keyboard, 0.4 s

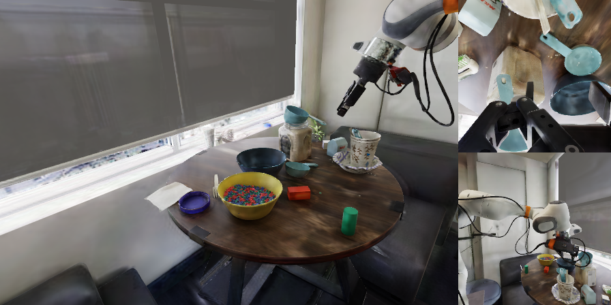R 348 200 755, -44 89 15, -39 -4 -92, 62. Camera 405, -3 38 92, 100 8 0

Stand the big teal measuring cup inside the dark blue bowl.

> a24 r5 w51 i4 q4 j5
